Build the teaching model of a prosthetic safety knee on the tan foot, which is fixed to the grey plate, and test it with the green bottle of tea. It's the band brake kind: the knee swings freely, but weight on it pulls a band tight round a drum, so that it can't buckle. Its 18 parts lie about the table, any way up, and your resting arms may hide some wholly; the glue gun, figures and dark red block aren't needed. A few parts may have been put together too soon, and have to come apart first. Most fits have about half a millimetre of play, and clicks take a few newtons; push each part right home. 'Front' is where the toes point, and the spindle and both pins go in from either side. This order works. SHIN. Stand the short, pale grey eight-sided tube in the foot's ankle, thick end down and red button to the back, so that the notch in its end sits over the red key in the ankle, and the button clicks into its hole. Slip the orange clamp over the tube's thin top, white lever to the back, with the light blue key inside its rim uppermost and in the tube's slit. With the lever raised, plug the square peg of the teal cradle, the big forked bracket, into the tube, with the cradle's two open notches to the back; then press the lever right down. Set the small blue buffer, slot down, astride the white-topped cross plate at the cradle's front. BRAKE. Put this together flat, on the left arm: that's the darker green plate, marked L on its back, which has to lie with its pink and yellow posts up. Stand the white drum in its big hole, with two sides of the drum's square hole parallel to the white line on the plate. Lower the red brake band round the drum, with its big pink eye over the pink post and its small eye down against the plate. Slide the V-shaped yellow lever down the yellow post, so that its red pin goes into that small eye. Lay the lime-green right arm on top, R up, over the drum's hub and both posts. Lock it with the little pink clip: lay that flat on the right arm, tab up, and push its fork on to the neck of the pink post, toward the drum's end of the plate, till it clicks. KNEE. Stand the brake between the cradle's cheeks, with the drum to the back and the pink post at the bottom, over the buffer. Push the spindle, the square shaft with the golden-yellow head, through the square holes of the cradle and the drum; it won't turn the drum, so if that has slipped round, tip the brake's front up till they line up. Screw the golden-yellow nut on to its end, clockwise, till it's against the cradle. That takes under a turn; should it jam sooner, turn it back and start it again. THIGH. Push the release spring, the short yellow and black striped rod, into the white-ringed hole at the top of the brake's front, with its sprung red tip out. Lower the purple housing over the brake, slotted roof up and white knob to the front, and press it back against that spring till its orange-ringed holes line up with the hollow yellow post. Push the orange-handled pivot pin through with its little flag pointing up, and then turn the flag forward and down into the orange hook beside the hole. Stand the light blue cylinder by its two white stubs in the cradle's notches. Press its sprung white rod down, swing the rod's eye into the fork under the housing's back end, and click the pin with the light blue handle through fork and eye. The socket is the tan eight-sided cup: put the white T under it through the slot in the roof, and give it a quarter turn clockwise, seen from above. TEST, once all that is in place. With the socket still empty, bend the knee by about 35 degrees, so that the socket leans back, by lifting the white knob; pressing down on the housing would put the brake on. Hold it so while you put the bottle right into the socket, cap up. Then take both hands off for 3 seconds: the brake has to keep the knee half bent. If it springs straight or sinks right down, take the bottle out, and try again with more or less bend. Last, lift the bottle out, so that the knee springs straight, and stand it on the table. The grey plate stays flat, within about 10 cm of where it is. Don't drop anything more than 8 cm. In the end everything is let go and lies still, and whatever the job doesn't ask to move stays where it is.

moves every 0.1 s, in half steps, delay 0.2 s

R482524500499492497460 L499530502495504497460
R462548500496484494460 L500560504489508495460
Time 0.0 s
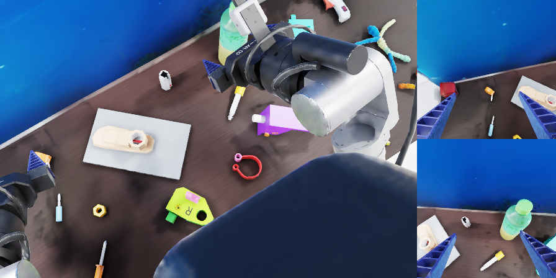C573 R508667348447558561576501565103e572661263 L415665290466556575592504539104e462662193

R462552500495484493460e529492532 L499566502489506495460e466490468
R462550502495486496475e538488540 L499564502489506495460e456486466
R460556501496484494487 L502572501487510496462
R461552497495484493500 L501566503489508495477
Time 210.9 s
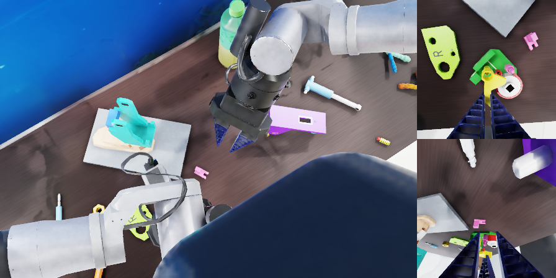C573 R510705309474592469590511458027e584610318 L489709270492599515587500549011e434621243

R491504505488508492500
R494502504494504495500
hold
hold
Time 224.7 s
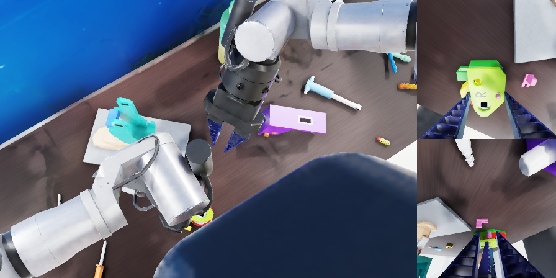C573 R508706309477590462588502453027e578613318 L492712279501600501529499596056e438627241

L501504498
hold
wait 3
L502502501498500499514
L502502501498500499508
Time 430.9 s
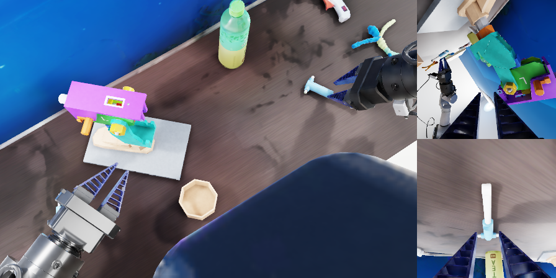C573 R572714347460589521455501411037e624601293 L463682292549516586426456550023e460659177

L483542485464490496500e516502499
L475542483464484496500e516502499
L468542483464480496500e517502497
L461540479465478494500e516502499
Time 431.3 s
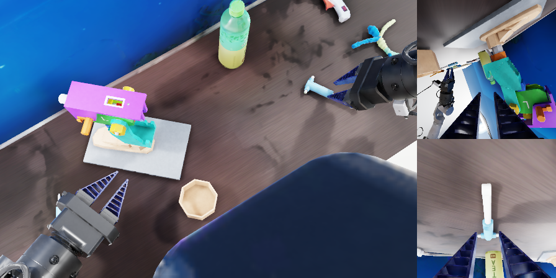C573 R572714347460589521455501411037e624601293 L460691289545537581421473556023e463660177

L454538476467474495500e513502500
L448536475468470498500e514502498
L445532471468468498500e515502501
L443528471472468498500e514502502
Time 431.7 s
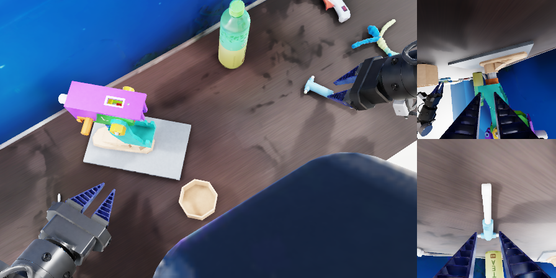C573 R572714347460589521455501411037e624601293 L453699286535554577413488548023e465660177

L440524469474466499500e513502500
L440520467477464498500e512502499
L443514466480466499500e512500499
L446512465483468499500e512500499
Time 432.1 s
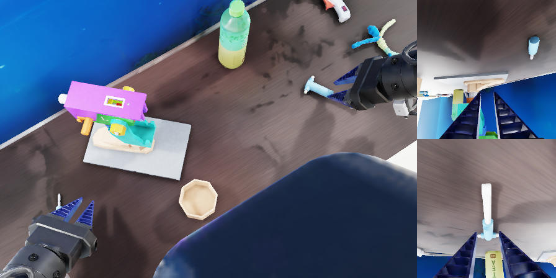C573 R572714347460589521455501411037e624601293 L439706279516571568403498524023e468661177

L449508467485468499500e512500499
L455506469487470500500e512500499
L464504474491476500500e510500498
L471504477493482501500e507500499
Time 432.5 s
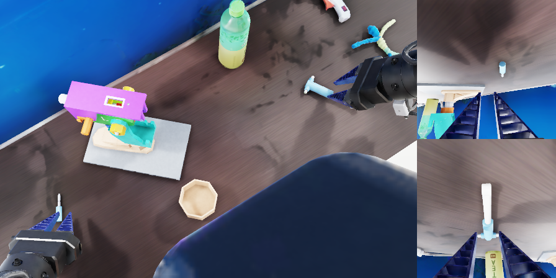C573 R572714347460589521455501411037e624601293 L428708272501579561400500501023e469661177

L478504481496486500500e507500499
L488500488498490499500e504500500
L495502493e503500499
hold
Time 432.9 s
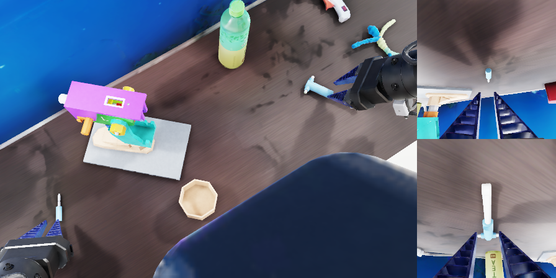C573 R572714347460589521455501411037e624601293 L423709269494581558401500489023e471661177

hold
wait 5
R492510503499500502500 L500518504498502499500
R487518505 L500532509
R491516505 L502526510e472494484
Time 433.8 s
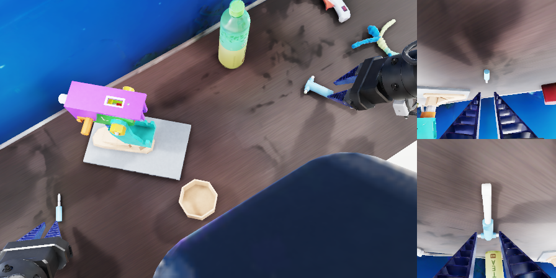C573 R572714347460589520455500411037e624601293 L422709268493582557401500487023e470661177

R494514504 L501522512e464490478
R494516504 L500522509
R494516504 L503522508
R496510503 L500510509e474492490
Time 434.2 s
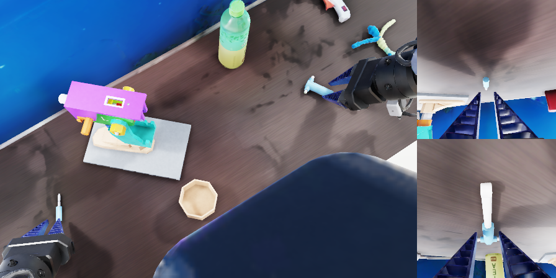C573 R570717348460589520455500411037e623605294 L422715270493582557401500487023e466660175

L501510507e468490487
L501510507
L501510507
L498508508
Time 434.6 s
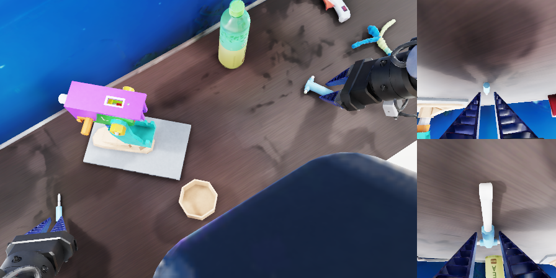C573 R569719348459589520455500411037e622607294 L422717271493582557401500488023e463659174

L500510509e479494497
L501508507e476494495
R502500501502500501463 L501504503499504502476
R502500501502500501463 L501500503500502500476
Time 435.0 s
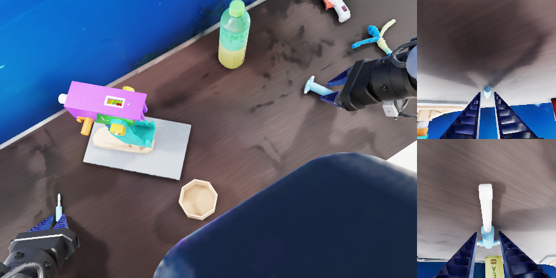C573 R569719348460589520455500411037e622607294 L422719273493582557401501487023e461659174

R500500500499500502477 L499498502500500500488
R500498500500500500483 L499498502500500500490
R500498500500500500483 L499498502500500500490
R501500498500500500483 L499500502500502500490
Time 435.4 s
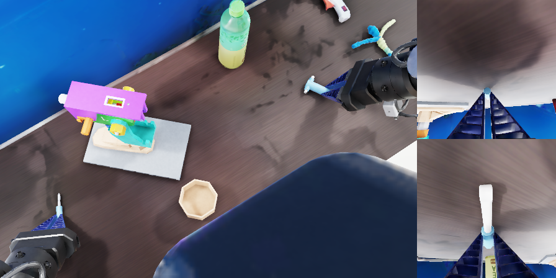C573 R569719348459589520455500411017e622607294 L422720273493582557401500488010e460658174

hold
hold
hold
hold
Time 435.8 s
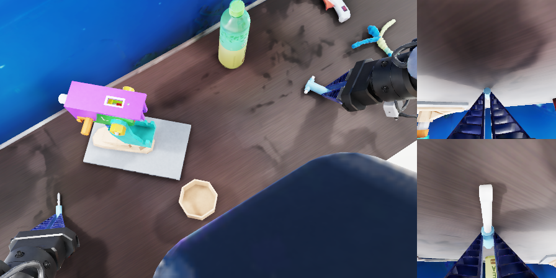C573 R569719348459589520455500411017e622606294 L422719273494582557401500489010e459658174

R498478499500498500490 L502476501
R496454498500496500490 L506454501499500497490
R487454498501486498490 L519442507501502489490
R477470489499476497490 L533444514501502480490
R468482487499468497490 L545448517500504476490
R468488489500466496490 L550452520500506471490
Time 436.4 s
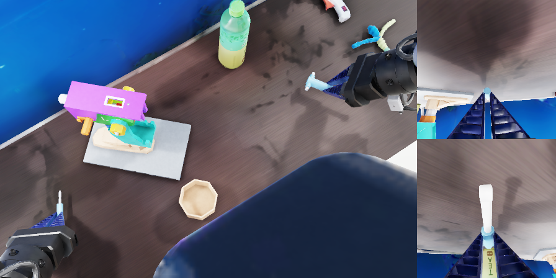C573 R567712347458589517461500408018e623602295 L426712274500583556401507489010e457658174

R476494495501476498490 L536468513501504480490
R475496492505476498490 L533466514501502480490
R470496488509472495490 L550460515499504471490
R471494491506478496490 L535466515501504479490
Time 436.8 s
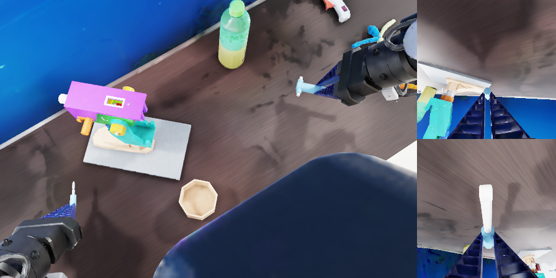C573 R562710345458590509481501402018e621602297 L435703277516582555403524492010e453657178

R472494489512478497490 L532470511500504478490
R468494487520474496490 L546462511499504469490
R477496489512482497490 L530470512501502480490
R477494489514482498490 L531472510500502478490
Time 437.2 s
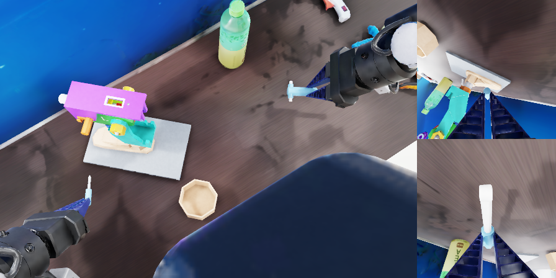C573 R556709343459591510499510401018e620602299 L445696279533577554410543495010e451657182

R470494488521474497490 L547462514499504469490
R475494488514482498490 L530472512501502479490
R476494491514482498490 L530472512500504478490e484494510
R471492491521474497490 L543462512499504469490e480492515
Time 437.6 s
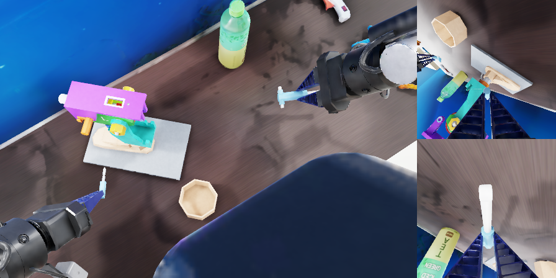C573 R551708341459590514514522403018e619600300 L453689281548570553419558497010e449657186

R459490485524468496490 L544460514499506466490
R459492483524468496490 L538462514499506464490
R458492482523468498490 L532462516500506462490
R459492480523470498490 L527466513498504462490e484492519
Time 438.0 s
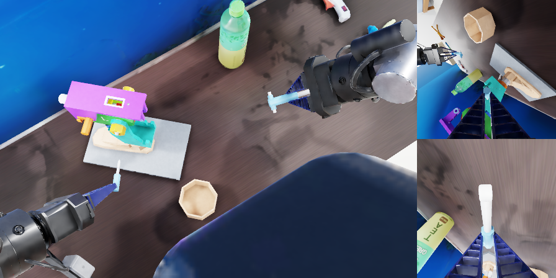C573 R546707339459589519530533411018e618599300 L460683283562560551431572499010e447657189

R459492483524470496490 L525466512498504462490e481490516
R458492482524470496490 L523470511498504463490
R458490482523470498490 L521470512498506463490
R459492483523470498490 L519472511499506464490
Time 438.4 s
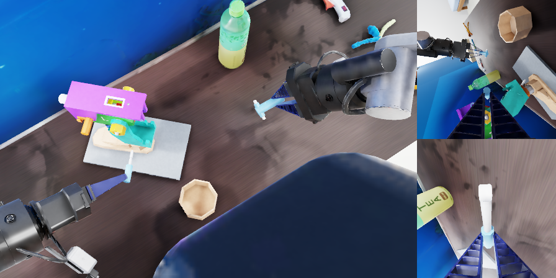C573 R538706336456586526550547427018e618602300 L467675286578540548454589501010e445656194

R461492484524468496490e500532491 L506478512499504464490e484490524
R459492483524468496490e498532490 L499484511498504462490e479486525
R459490485525470499490 L493494514497504465490
R461492484526470497490 L496492518498506468490
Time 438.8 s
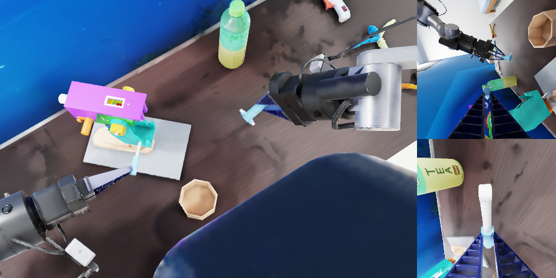C573 R529704333452582530566557450018e618608299 L470668288588518544479598503010e444655199

R462492482524470496490 L501492534498504477490
R460492481524470496490 L506494547499502484490
R459492485524470496490 L506496529500502491490e486482529
R459494483524470496490 L502498510e483488503
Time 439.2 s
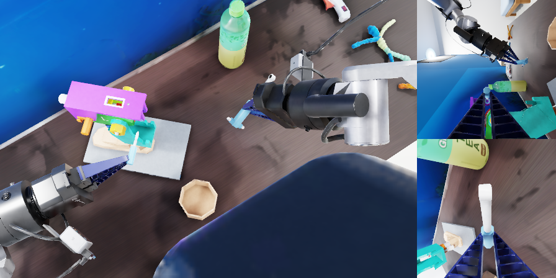C573 R520702330446577534576562481017e617613298 L469667294591499541501600501010e441652209

R459492483524468496490 L498508499
R460492481524468496490 L502502501
R461492484524470496490
R459494483524470496490
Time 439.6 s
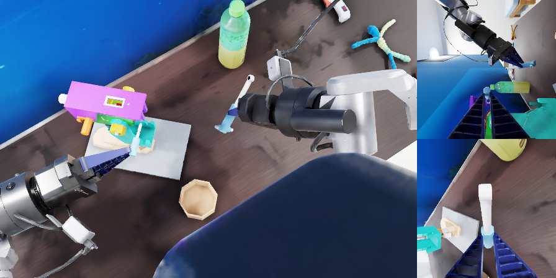C573 R512701327440572535579560510017e614617300 L470666296591496540504600501010e439650213

R459492483524468496490
R459492483524468496490 Le489496490
R460492485526470497490 Le487494489
R460492485526470497490e481516507 L501504498
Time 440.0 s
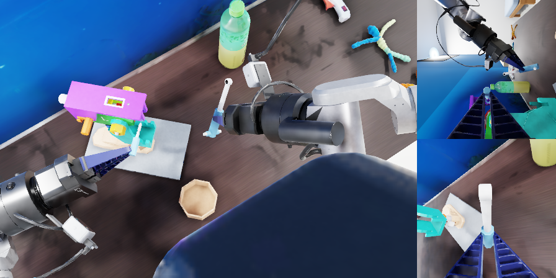C573 R504699324435568533576554538017e610620302 L470666296591496541504600501010e439650213

R463494485524470496490
R460494485524470496490
R460494485524468496490
R459492483524468496490
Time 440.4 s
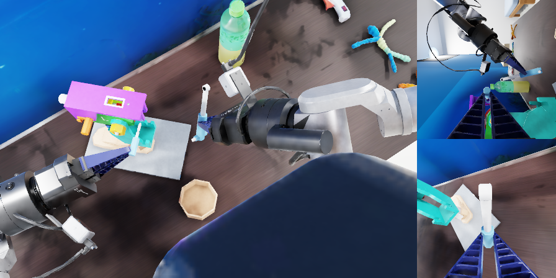C573 R497698321430564531567544559017e606622303 L470667296591497541503600501010e438649212

R461492484526470497490
R459492483526468497490
R461494484524468496490 Le489496490
R460492485524470496490 Le489494490
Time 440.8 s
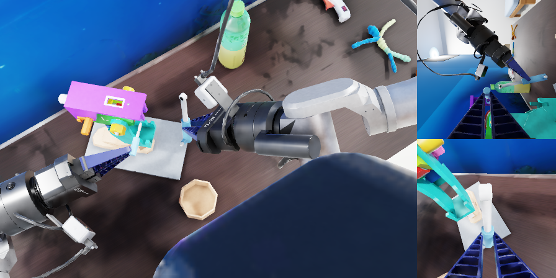C573 R488696317425561525550527582017e600622307 L470666296591496541504600501010e438649212

R477496491514482498490 L501504498
R479496492514484498490
R477498491517482497490
R476494491514482498490
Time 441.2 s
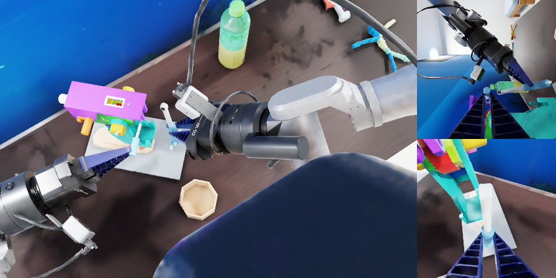C573 R482695315422559521536516592017e595621310 L470667296591497541503600501010e436648211

R488498497508488497490
R491496496507492499490
R491494496507492499490e496502500
R489492495505492498490
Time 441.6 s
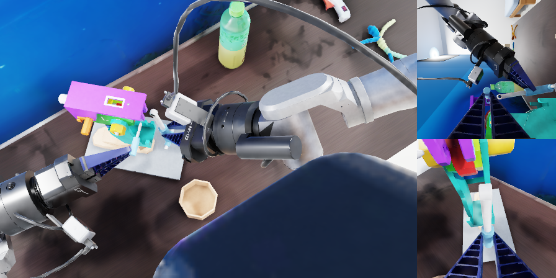C573 R478694314421559517525505597017e591620312 L470666296591496541504600501010e436648211

R488490497504494500490
R488490497506494501490 Le492496494
R491494496507492499490 Le490496493
R493494497504494500490 L503504499
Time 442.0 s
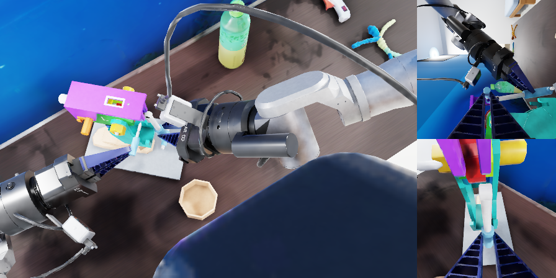C573 R476693313421559516521501598017e590620313 L470666296591496541504600501010e436648211

R496498498 L502500501
hold
hold
hold
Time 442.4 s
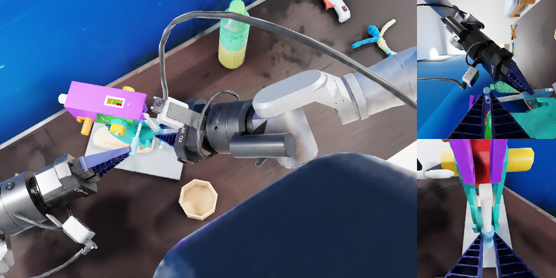C573 R475692313420559515518499598017e589619313 L470667296591496541503600501010e435647211

hold
hold
hold
hold
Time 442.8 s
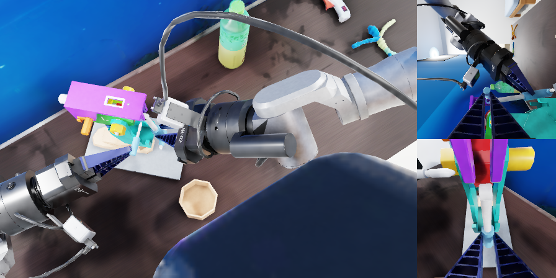C573 R475692313420559515518499598017e589619313 L470666296591496541504600501010e435647211

R499496497 L497502501499498502490
R500494496 L496504500498496504490
R499492497 L496504498
R499490502
R501490503
R501490503
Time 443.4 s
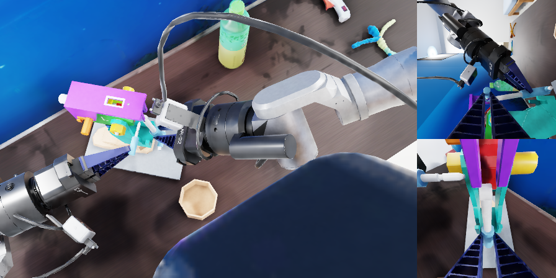C573 R475691312420558514517499599017e589619314 L470667296591498542502600501010e435648210

R501490503
R500488504
R498488504
R498488504
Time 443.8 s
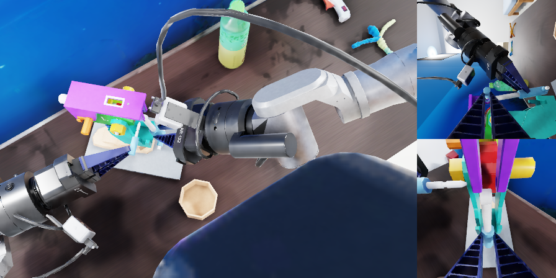C573 R475689312420559514517499599017e588618314 L470667296591498542502600500010e435648210

R501492503
R501496503
hold
R501498503
